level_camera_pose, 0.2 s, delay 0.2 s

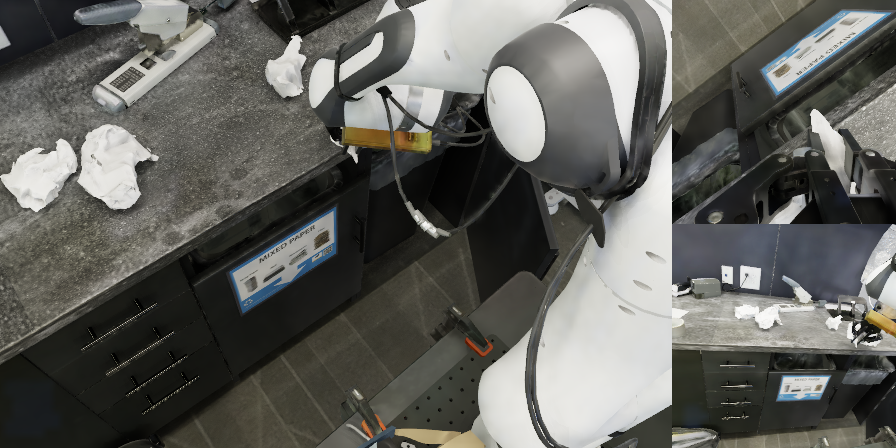R 26 847 685, -24 97 10, -97 -23 -5, 19. Camera 942, 0 85 53, 100 0 0
R507712421476597510403477495019

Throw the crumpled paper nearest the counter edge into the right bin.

R521712424466593511406465505000
